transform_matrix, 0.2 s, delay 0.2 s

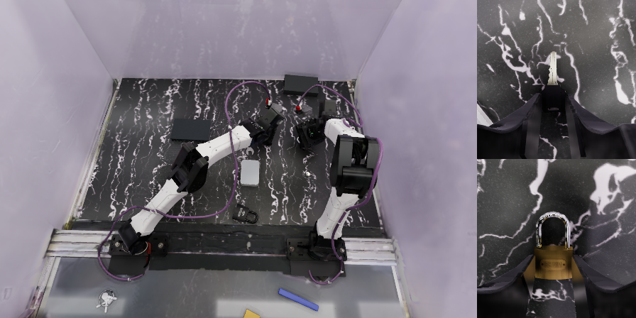R 417 -305 18, 39 27 -88, 50 -87 -4, 36. L 445 -137 19, 63 -21 -75, -36 -93 -4, 25. Camera -130 -46 929, 46 1 -89, 2 -100 0
right matrix: 0.777 0.496 0.388 0.417 0.420 -0.867 0.266 -0.305 0.468 -0.044 -0.882 0.018; gripper: 0.036
left matrix: 0.692 -0.360 0.626 0.445 -0.294 -0.932 -0.211 -0.137 0.660 -0.038 -0.750 0.019; gripper: 0.025

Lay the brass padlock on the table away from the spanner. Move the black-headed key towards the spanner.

right matrix: 0.745 0.505 0.436 0.430 0.430 -0.863 0.264 -0.311 0.510 -0.009 -0.860 0.023; gripper: 0.000
left matrix: 0.660 -0.349 0.665 0.455 -0.246 -0.937 -0.248 -0.152 0.710 0.001 -0.705 0.028; gripper: 0.000
